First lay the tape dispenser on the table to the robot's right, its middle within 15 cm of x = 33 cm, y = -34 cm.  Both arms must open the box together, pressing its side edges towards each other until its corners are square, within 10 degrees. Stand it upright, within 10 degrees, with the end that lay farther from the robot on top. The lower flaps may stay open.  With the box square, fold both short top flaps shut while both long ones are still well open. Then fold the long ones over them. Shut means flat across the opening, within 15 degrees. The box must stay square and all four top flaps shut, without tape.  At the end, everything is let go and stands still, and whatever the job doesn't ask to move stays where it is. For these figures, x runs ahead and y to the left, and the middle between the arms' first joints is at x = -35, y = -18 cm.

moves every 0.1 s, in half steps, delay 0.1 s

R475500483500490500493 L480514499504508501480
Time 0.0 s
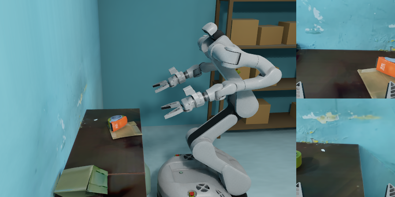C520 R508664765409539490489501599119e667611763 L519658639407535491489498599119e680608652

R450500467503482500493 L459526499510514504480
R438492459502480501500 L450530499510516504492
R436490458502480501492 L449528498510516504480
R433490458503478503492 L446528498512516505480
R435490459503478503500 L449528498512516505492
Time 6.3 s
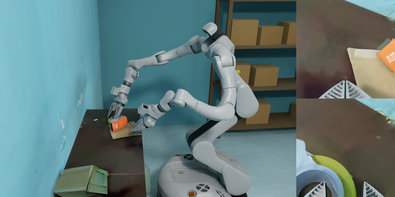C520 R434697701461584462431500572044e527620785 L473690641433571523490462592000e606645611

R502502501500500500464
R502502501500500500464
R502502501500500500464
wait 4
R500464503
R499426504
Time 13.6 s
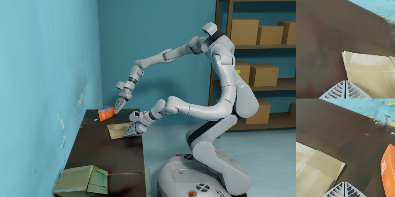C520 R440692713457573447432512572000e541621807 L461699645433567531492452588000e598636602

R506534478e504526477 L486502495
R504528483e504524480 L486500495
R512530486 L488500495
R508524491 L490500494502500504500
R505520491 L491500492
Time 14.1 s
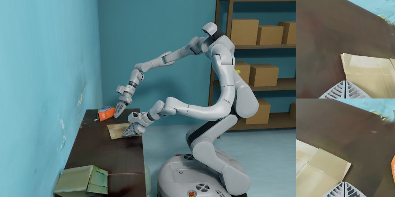C520 R440697708457573447432512572000e541625803 L458700646433567532493451587000e596637602

R504516493 L494502489
R505516494 L494500492
R504516495 L491498492
R504516495 L491500492
R504512495 L494498492
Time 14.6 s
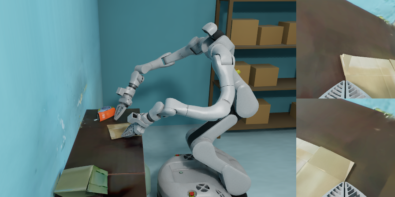C520 R440700706457573447432512572000e541626802 L458701646432566533493450587000e596636602

R504510498 L494498492
R503508500 L494498492
R503508503 L495498493
R503506503 L498498496
R503506503
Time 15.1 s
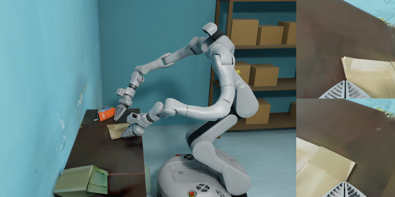C520 R440700706457573447432512572000e541627801 L457701645432566532493451587000e595636601

R504506501
R503506503
hold
hold
hold
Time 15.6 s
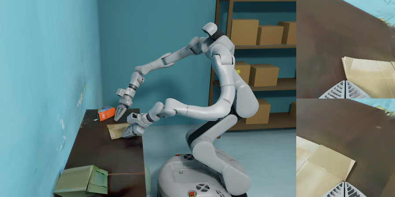C520 R440701706457573447432512572000e541627801 L457701645432566532493451587000e596636601

hold
R500504500 L501502498
R498508499498502499500 L501506498
R500510497 L500508497
R501506496 L501508493
R501506496 L499510492
R500508497 L499512492
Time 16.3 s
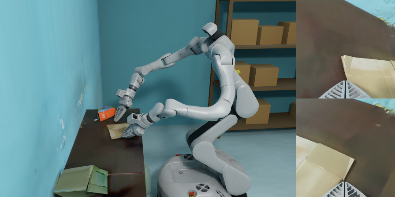C520 R440703706457573447433513573000e541628801 L457702646432565533494450586000e596635601

R503506497 L501510493
R503504497 L501506493
R501504496 L500504494
R501504496 L500504494
R503504497 L500504494
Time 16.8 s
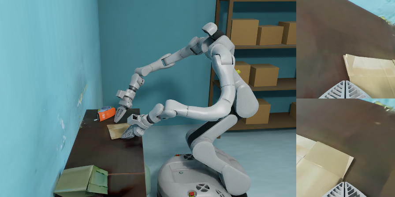C520 R440704706457573448433513573000e541628800 L457703645432565532494450587000e596635601

R503504497
R503504497
R501504496
R501504496
R503502497
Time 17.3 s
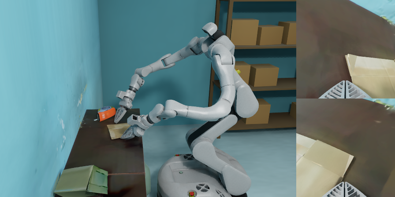C520 R440705706457573448433513573000e541628800 L457703645432566532493451587000e596635601

R503504497
R500500500
hold
R502498501
hold
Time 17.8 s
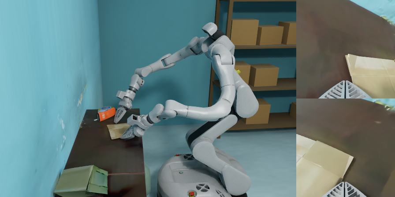C520 R440705706457573447433513573000e541628800 L457703645432566532493451587000e596635601

hold
hold
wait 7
L494502513
L486504528
L484500534
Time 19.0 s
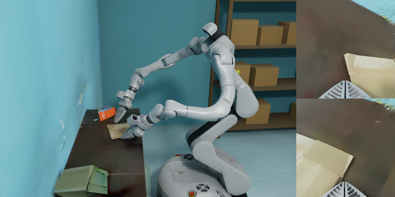C520 R440706706457573447433513573000e541628800 L457704646432566532493451587000e595636602

L487498534
L491496529
L490494526
L492490525
L495486530
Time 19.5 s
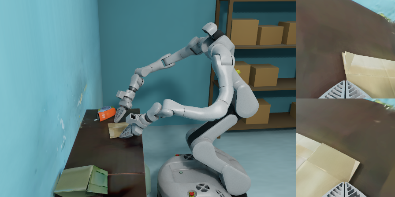C520 R440706707457573447433513573000e541628800 L454705651432566530492452587000e592638605

L498476530
R501500496 L501470530
R502500494 L501460533504504501500
R502500494 L501456533504504501500
R504498493 L500454537504504501500
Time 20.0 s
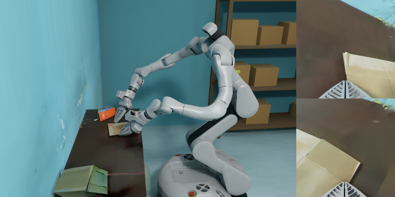C520 R439706707457573448433513573000e541628800 L453700653431567529491453588000e591639606

R502498491 L498458538504504501500
R505494491498502499500 L499460541504506501500
R507492492498502496500 L499464544503506500500
R510494495499504489500 L502470544
R511496502500508484500 L503474545501504498500
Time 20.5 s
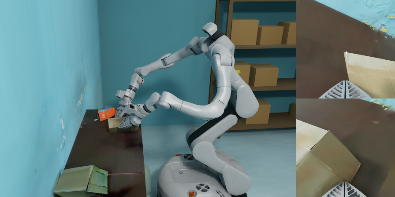C520 R440704707458574448435515574000e541628800 L452691659431566531492452587000e588640607

R512496505500510482500 L506482542501506496500
R510496506500512479500 L506486539500506494500
R509494505501514477500 L506498529498506487500
R508492499501514474500 L507508522496508483500
R508492494501514474500 L502516510493508478500e431458485
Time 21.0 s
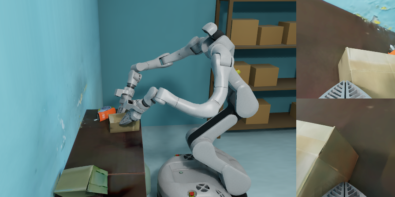C520 R443703708468582452447527581000e535626794 L453690667438571532492453588000e581639610

R505492491501514474500 L500522503491508474500e418442479
R505492486500514476500 L490522475488506474500
R499492486500512479500 L488522477490506475500
R498494490501508487500 L489510488495506485500
R497496492502506491500 L490504494498504490500e457448486
